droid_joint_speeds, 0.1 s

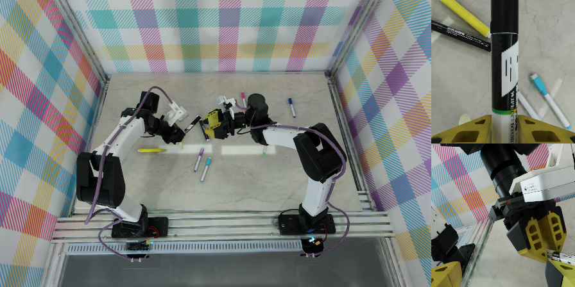R joints 31 107 59 45 -69 20, 301 53 224, -16 99 -2, 91 14 -38, 56. L joints -10 88 65 -44 35 32, 318 152 142, 19 -61 -77, -79 -56 26, 15. Camera -188 32 982, 48 -1 -88, -2 -100 0

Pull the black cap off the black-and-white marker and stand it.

[-0.11, 0.47, 0.25, 0.40, -0.19, 0.04, 0.41, 0.29, -0.23, -0.34, 0.07, 0.29, 0.42, 1.00]
